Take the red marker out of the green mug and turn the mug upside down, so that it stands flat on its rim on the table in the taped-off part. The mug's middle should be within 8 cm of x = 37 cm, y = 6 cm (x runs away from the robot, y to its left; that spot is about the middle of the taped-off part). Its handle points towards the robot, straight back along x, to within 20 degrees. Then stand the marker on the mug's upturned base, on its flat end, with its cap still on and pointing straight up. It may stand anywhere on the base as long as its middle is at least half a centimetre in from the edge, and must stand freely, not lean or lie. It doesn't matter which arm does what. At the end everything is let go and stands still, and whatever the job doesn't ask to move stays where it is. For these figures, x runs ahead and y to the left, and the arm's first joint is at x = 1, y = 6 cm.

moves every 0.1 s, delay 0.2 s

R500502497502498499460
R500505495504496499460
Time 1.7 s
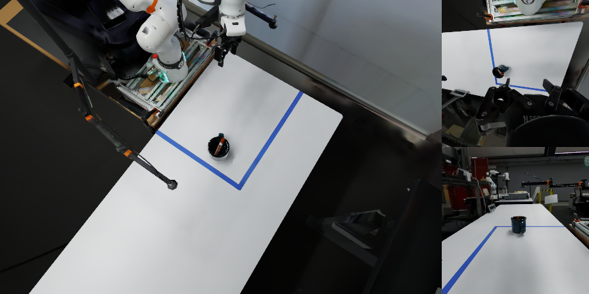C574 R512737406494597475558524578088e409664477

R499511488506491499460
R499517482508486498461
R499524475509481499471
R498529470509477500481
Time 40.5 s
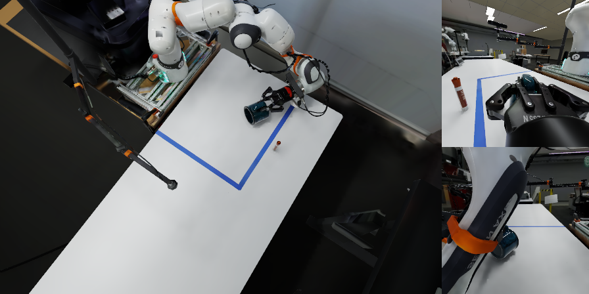C574 R551797384410499457457500590036e528726442

hold
hold
R500500500500500500464
R500500500500500500464
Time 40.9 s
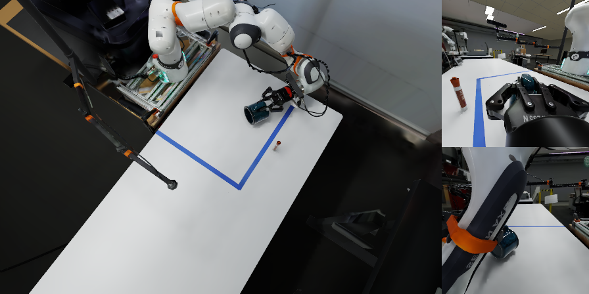C574 R551797384410500457457500590036e528726442

R500500500500500500467
R500500500500500500474
R500500500500500500474
R500500500500500500474
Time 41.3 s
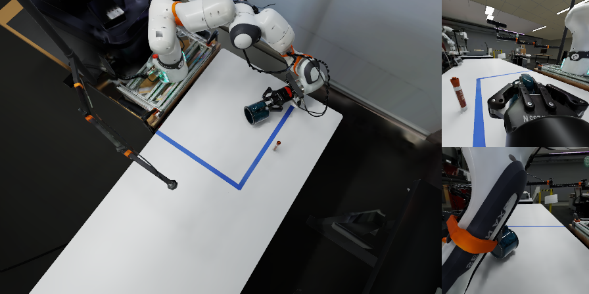C574 R551797384409500458458500591026e528724441

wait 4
R498498498501501498490
R496496497502502496490
R492492494503505492490
R488489492505508488490
R483486490506510484490
R479484490506511481490
R474484491506513479490
R470484494506514477490
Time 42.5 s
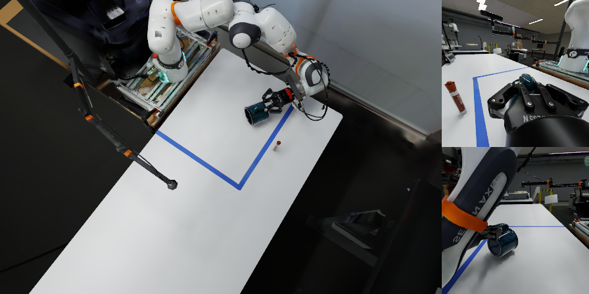C574 R549796381407513466466499594026e527717437

R466486498506515477490
R464488501505515476490
R462492504504514476490
R461495507503514476490
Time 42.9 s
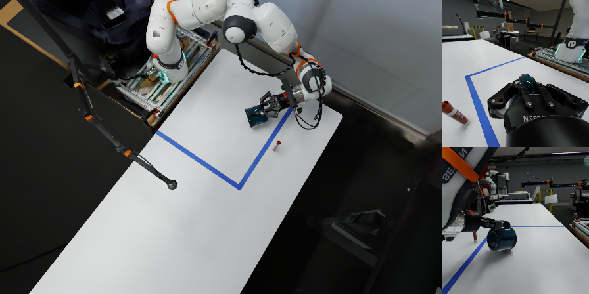C574 R544795377408535482480499598026e522700431

R460497511502514476490
R461499513501515476490
R462501516500515476490
R462504517499515475490
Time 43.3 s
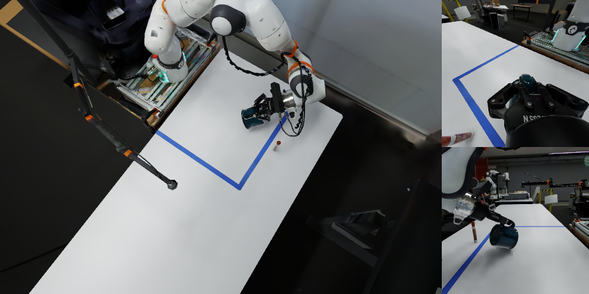C574 R536796376417556496495500600026e512684426

R463506519498515475490
R464508520498516474490
R466510522497516474490
R467511523496516474490
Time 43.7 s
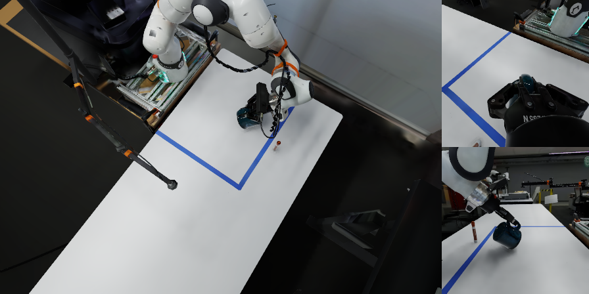C574 R528799378435575508512500599026e498669425

R470513525495516475490
R472513526494516475490
R474514527493516475490
R476515527492516475490
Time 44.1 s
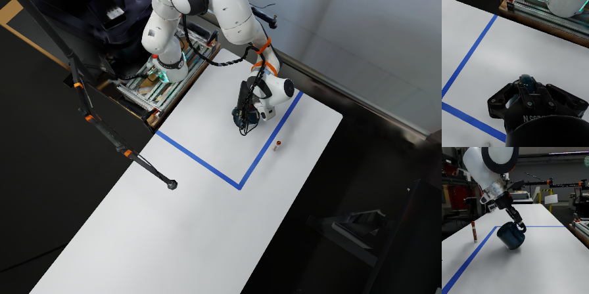C574 R522804382456589512527500596026e485659426

R479515528491516475490
R482515528491516476490
R485508523493512483490
R488506521494510485490
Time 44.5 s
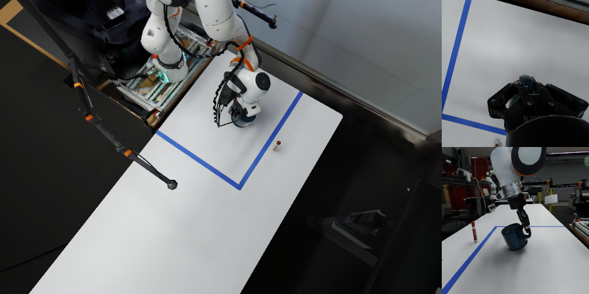C574 R518810388478597509541501591026e476654428

R491505518494509486490
R493505516494509486490
R494503515495508489490
R495501514495507490490
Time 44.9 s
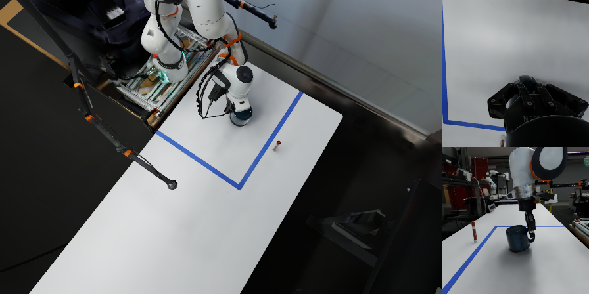C574 R516813391489599505548500588026e473653429

R496501513495506491490
R496501513495506491490
R496501512495505492490
R496501509496504493490
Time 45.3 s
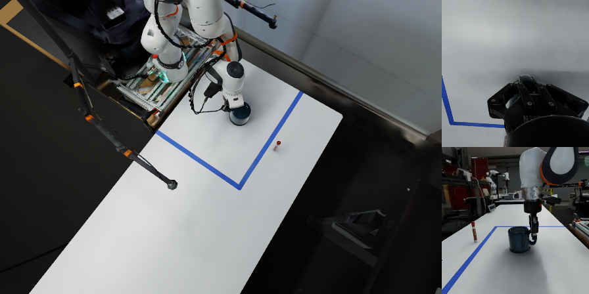C574 R515815393497600501553500585026e474653430

R496500506496503494490
R496500503497501495490
R495499501497500496490
R495498500498499497490
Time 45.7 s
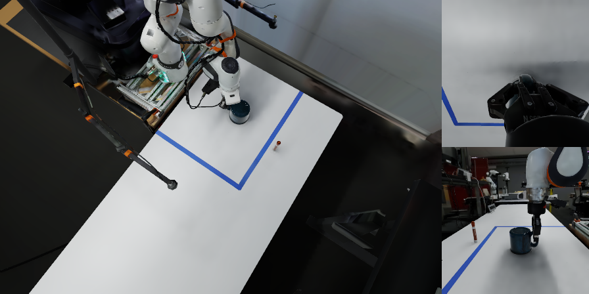C574 R516816396502600499558500582026e474653430

R495498499498498498490
R495497499498498498490
R495497499498498499490
R495497499
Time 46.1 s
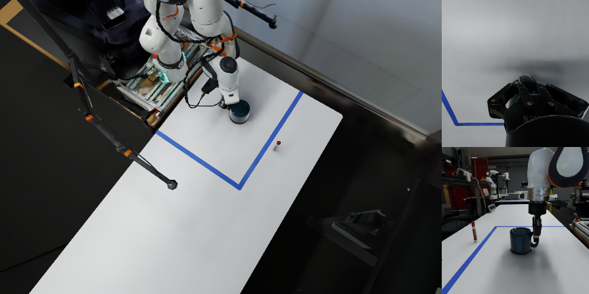C574 R516816396503600499558499582026e474653430

R496497500
R497497500
R499497501
R500497501
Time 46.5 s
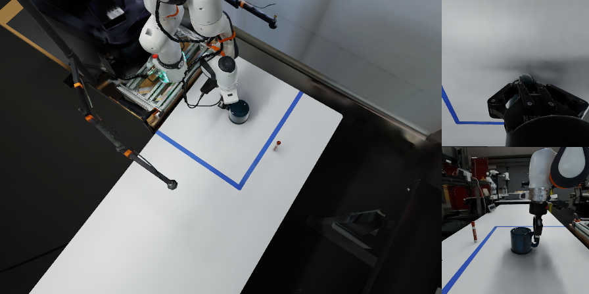C574 R515816396504600497557500582026e474653430

R501498501
R501498501
R501499501
hold
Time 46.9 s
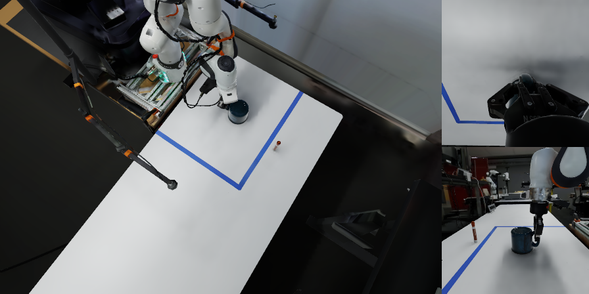C574 R514816396504600497556500583026e474653430

hold
hold
hold
R501500501500501500522
R501499501500501500522
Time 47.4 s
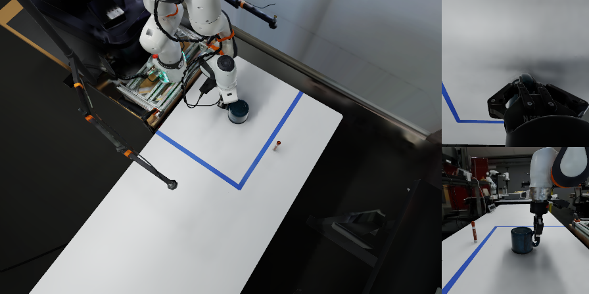C574 R514816396504600497556500583026e473652430

R501499501500501500522
R499499500500500500514
R497500500
R496501501
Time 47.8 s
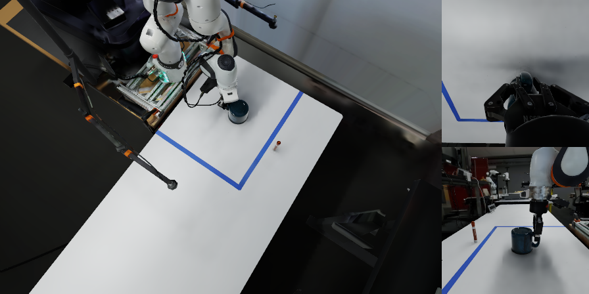C574 R516814396505600496557500582048e472652431

R496496501
R496491501
R496476501
R497463501
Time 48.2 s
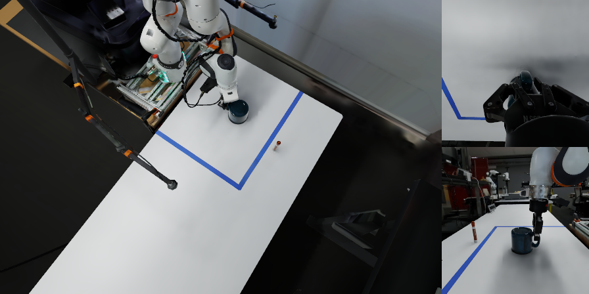C574 R516813395505600496556501583048e469651432

R502453496
R508447491502502500500
R517455482
R524466473
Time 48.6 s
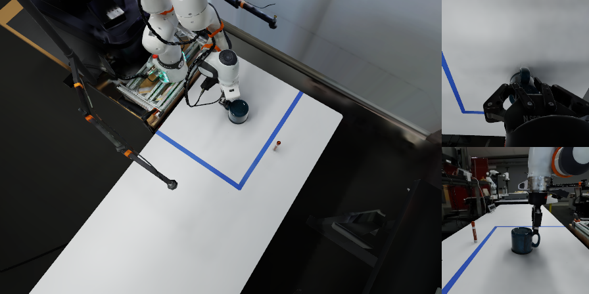C574 R518800394505600497556500583048e455648434

R524479470501501503500
R527491467501500504500
R531499465502499505500
R535503462502499505500
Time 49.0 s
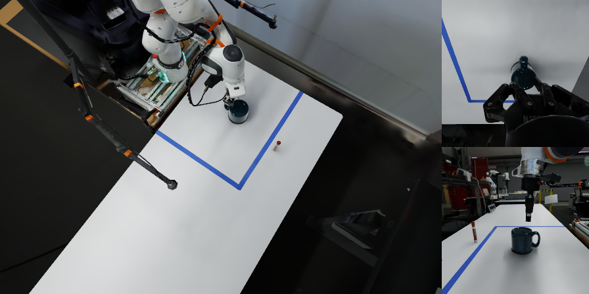C574 R525791387507600496558499582048e450647436

R527508469502498505500
R528510468502498505500
R530510467502498505500
R535508463502498504500
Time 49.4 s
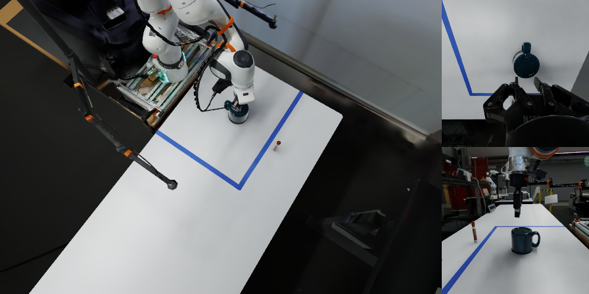C574 R532789380506600497558499581048e456648434

R528509470502498504500
R529510469502498504500
R531510468502498504500
R535509464502498504500
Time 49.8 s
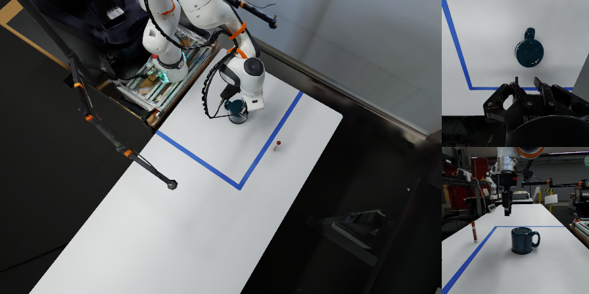C574 R539787372505600497558499582048e464650432

R528510470502499504500
R529511469502499504500
R531512467502498504500
R536512463502498504500
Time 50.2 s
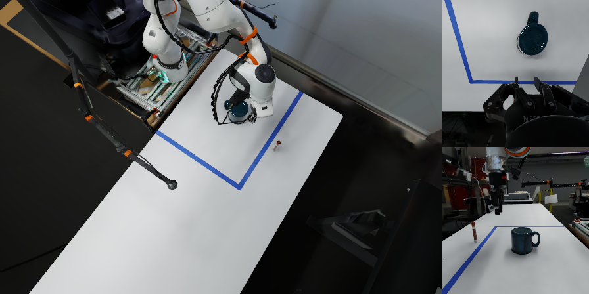C574 R547786364504600497558500581048e472652429

R529513471503498503500
R532516471503498503500
R534518471503498503500
R536518469503498503500
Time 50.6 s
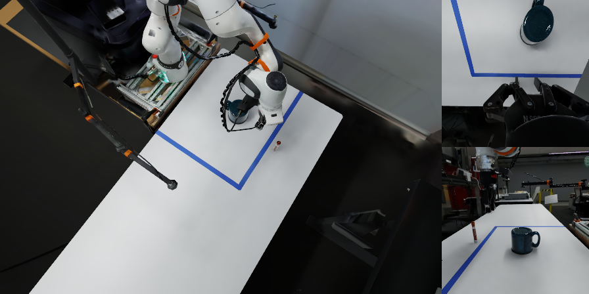C574 R555784354502600497558501581048e480656426

R531519474503498503500
R529521477504498502500
R526523480504498502500
R524522482504497502500
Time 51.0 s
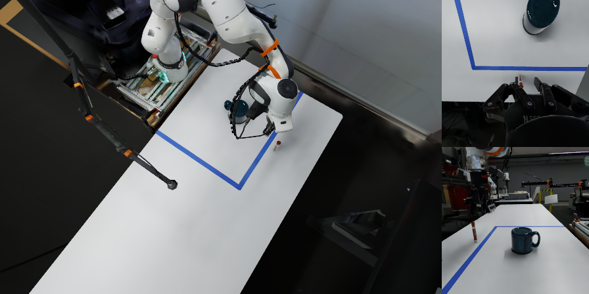C574 R562783348501600496559502581048e486660423

R522522485504497502500
R520522488504498501500
R517522491504498501500
R516522492504498501500
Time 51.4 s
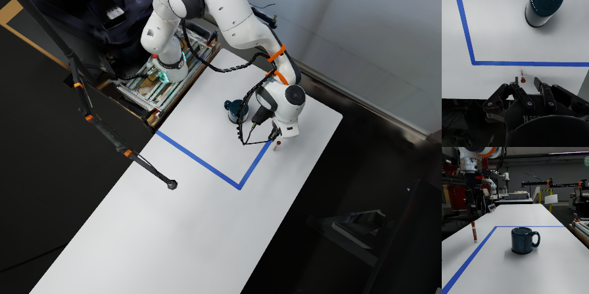C574 R566784343501600497558502581048e490664420

R515521493504497501500
R514521493504497501500
R514521494504498501500
R512522496504498501500
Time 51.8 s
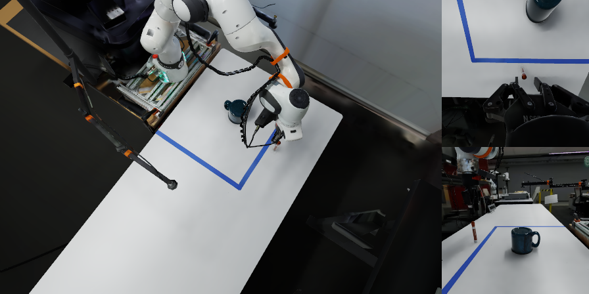C574 R569784340500600496558503581048e493666419

R510522498504498501500
R508521500504498501500
R507521501505498500500
R506520502505498500500
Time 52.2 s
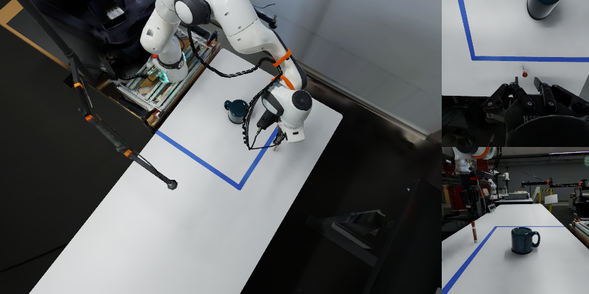C574 R570785339500600496558503581048e494668418

R505519500504498501500
R503515499
R503509499
R502503500
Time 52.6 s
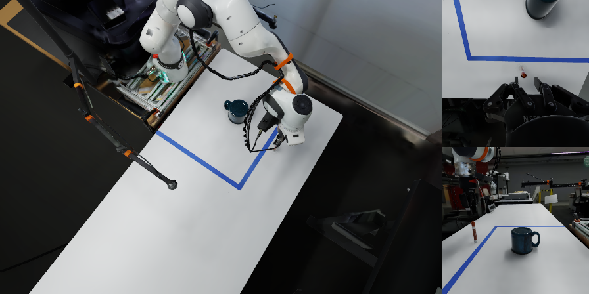C574 R571789339500600500557500582048e496670416

R500498501
R499496501
R498496502
R497497502
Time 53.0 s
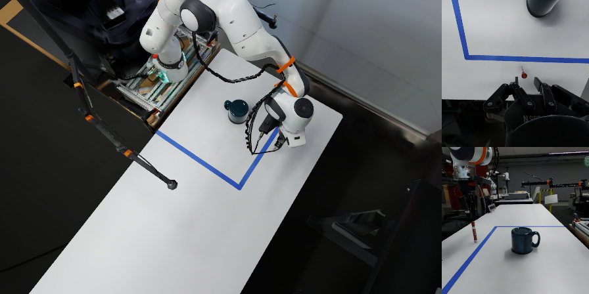C574 R572791339499600500557500582048e498672415

R497497502
R497497502
R497498502
R497498502
R497499502
R497500502
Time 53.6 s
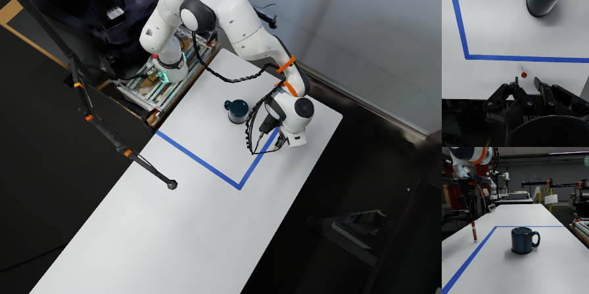C574 R573790339500600501557500582048e497671415

R497501502
R498501501
hold
hold
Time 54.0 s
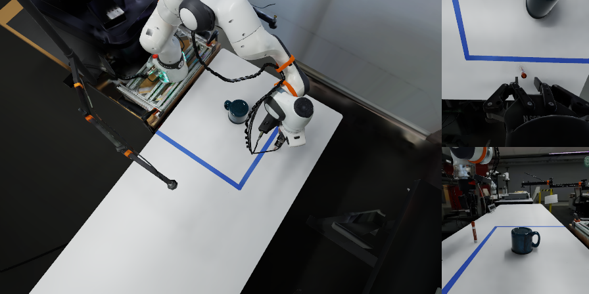C574 R572790339499600501557500582048e497671415

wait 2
R502508499
R502516499
R503530498
R505540496
R507543494
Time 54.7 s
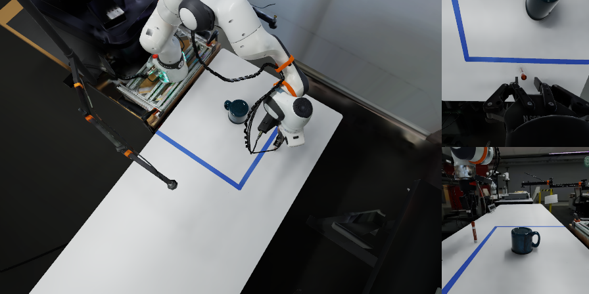C574 R571792340499600501557500582048e497672415

R508541493
R508536493
R508529492
R509523492
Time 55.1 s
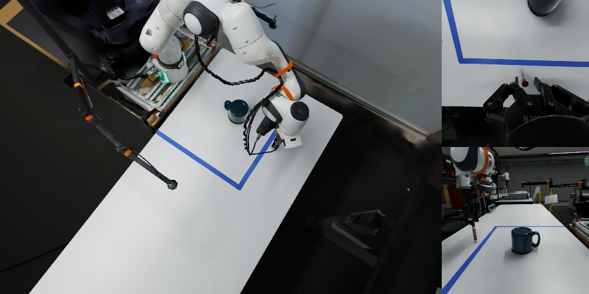C574 R570802341498600501557500582048e500675414

R509517492
R510515492
R510515492
R510516492
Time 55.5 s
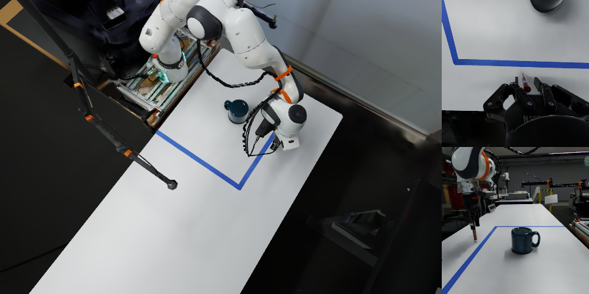C574 R570807341498600501557500582048e502677413

R510516492
R510515492
R510514492
R510512492
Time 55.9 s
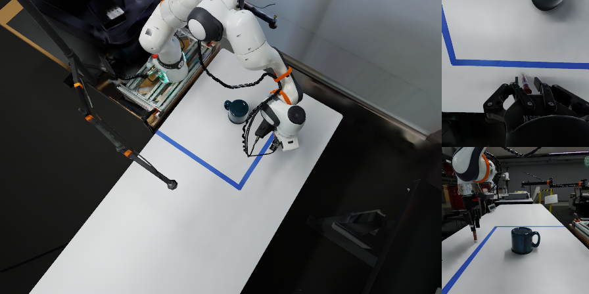C574 R570809341498600501557500582048e502678412

R510510492
R510509492
R510508492
R508507493499500498460
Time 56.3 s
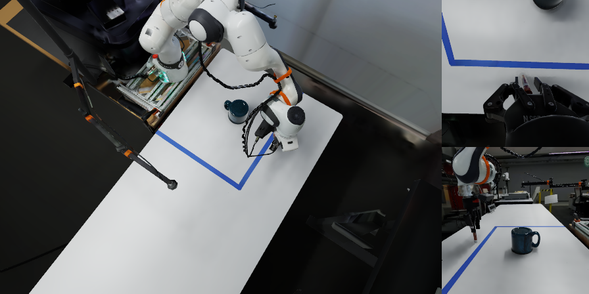C574 R571810341498600501557500582048e503679412

R506506494499500499460
R503503497500500500460
R502501499500500500465
R501498501500500500475
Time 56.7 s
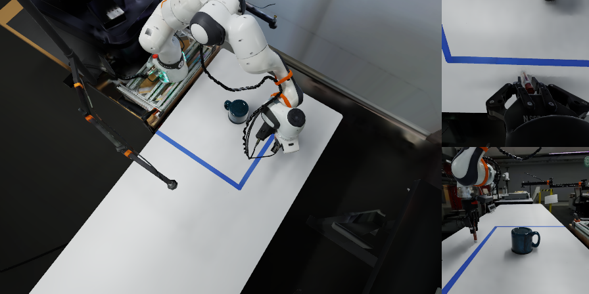C574 R572812339500600500557500582024e504681411

R499498502500500500482
R498498502500500500482
R498498502500500500482
R498498502
R498498502
R498498502
R498498502
R498498502
R498498502
R498498502
R498498502
R498499502
R498499501
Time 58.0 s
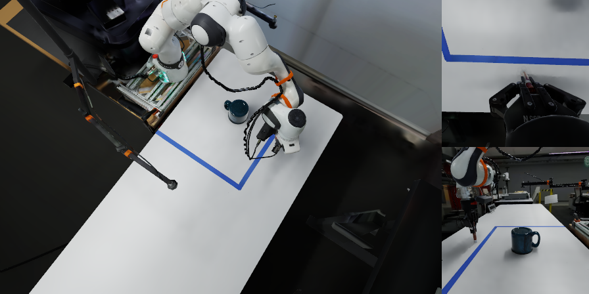C574 R573812338500600500557500582018e504681410

hold
hold
hold
hold
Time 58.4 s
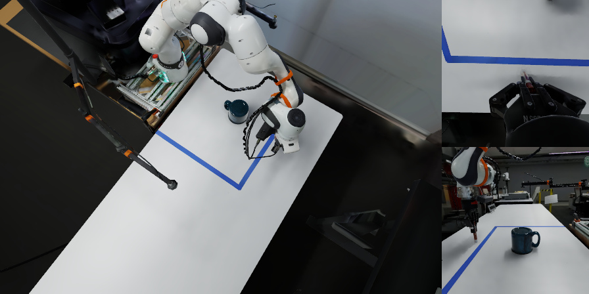C574 R572812339500600500557500582018e504681411

hold
R501495500
R500490500
R495479506
R489469511
R477461523
R466457532
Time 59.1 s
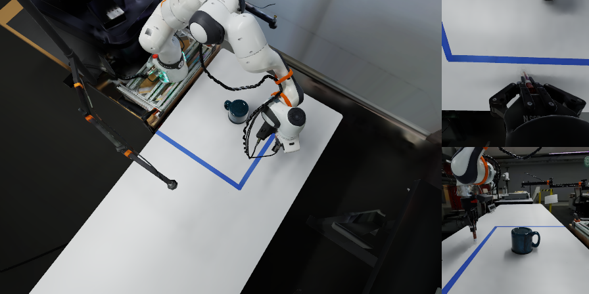C574 R573808340501600500557499582018e502677412

R459460537
R457465538
R457470537
R468480525
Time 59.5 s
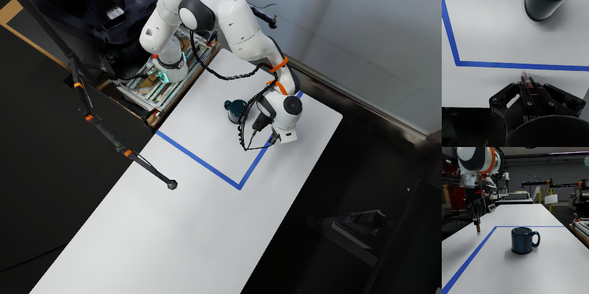C574 R565797349501600501555499583018e494668418

R470482524499502501490
R470481523498502501490
R468479526498503501490
R475482519498503501490
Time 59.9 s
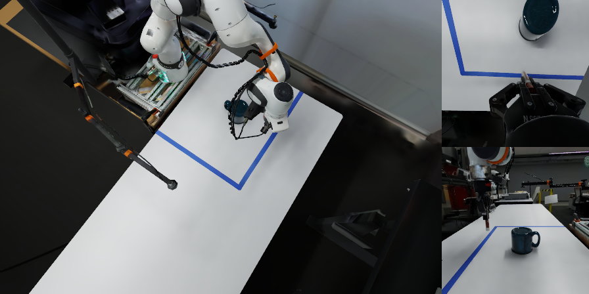C574 R557792358501600502555498584018e484659423

R474482521498503501490
R472482523498502500490
R469482526498502500490
R466484529498502500490
